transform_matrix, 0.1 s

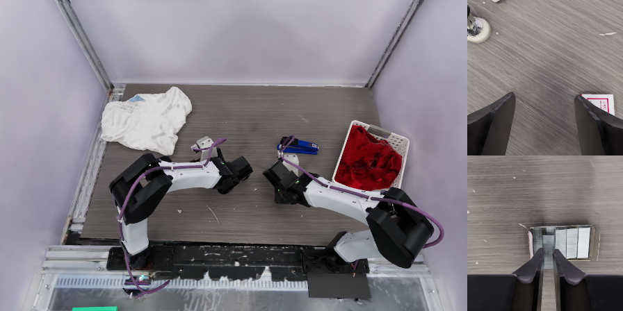R 208 -155 33, 50 -2 -87, -2 -100 2, 11. L 301 114 57, 73 46 -51, 53 -85 -1, 61. Camera -166 -1 948, 50 2 -86, 1 -100 -1
right matrix: 0.868 -0.018 0.497 0.208 -0.007 -1.000 -0.024 -0.155 0.497 0.017 -0.867 0.033; gripper: 0.011
left matrix: 0.433 0.530 0.729 0.301 0.260 -0.848 0.463 0.114 0.863 -0.011 -0.505 0.057; gripper: 0.061

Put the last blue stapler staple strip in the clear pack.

right matrix: 0.864 -0.013 0.503 0.210 -0.009 -1.000 -0.011 -0.153 0.503 0.005 -0.864 0.035; gripper: 0.007
left matrix: 0.432 0.531 0.729 0.301 0.261 -0.848 0.462 0.114 0.863 -0.010 -0.505 0.057; gripper: 0.062
